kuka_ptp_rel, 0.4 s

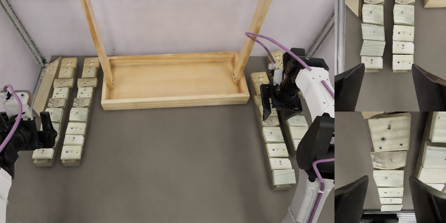R joints -7 125 112 -69 0 -7, 422 -358 97, 11 -1 -99, 0 -100 1, 66. L joints 22 63 53 -31 16 14, 304 387 197, 76 1 -65, 2 -100 0, 79. Camera -20 6 875, 51 1 -86, 1 -100 -1

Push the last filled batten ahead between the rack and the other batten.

R: PTP_REL {A1 -1.22, A2 -17.53, A3 -23.21, A4 11.06, A5 -0.89, A6 -2.21}
R: GRIP(16.0)
L: GRIP(80.0)
